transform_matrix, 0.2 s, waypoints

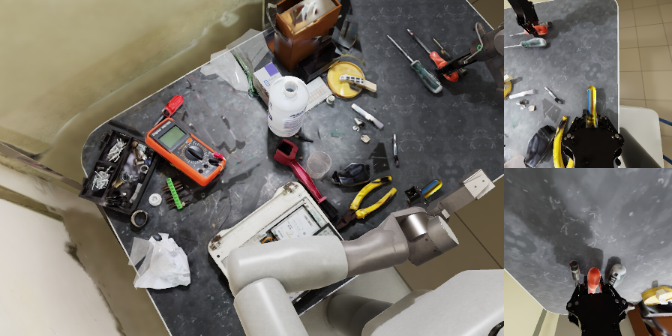R 451 -512 24, 29 1 -96, -3 100 0, 26. L 208 -235 39, 18 -53 -82, -98 -11 -15, 22. Camera 261 194 985, 23 -13 -97, -53 -85 -1
right matrix: -0.958 -0.027 0.287 0.451 -0.026 1.000 0.009 -0.512 -0.287 0.001 -0.958 0.024; gripper: 0.026
left matrix: 0.008 -0.983 0.184 0.208 -0.838 -0.107 -0.535 -0.235 0.545 -0.150 -0.825 0.039; gripper: 0.022

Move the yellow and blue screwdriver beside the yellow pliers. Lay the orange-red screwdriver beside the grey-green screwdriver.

right matrix: -0.957 -0.026 0.288 0.451 -0.024 1.000 0.009 -0.512 -0.288 0.002 -0.958 0.019; gripper: 0.007
left matrix: 0.011 -0.983 0.186 0.209 -0.839 -0.110 -0.533 -0.234 0.544 -0.150 -0.826 0.031; gripper: 0.003
